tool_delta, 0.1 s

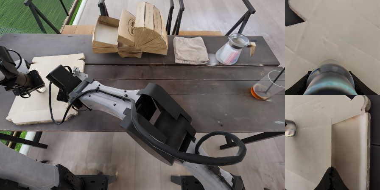R -309 501 276, -62 71 35, 77 64 7, 2. L -465 501 324, -26 88 39, 84 0 55, 40. Camera 552, 0 87 49, 100 0 0

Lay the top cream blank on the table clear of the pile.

R500499496499499500498 L508500477500495500489
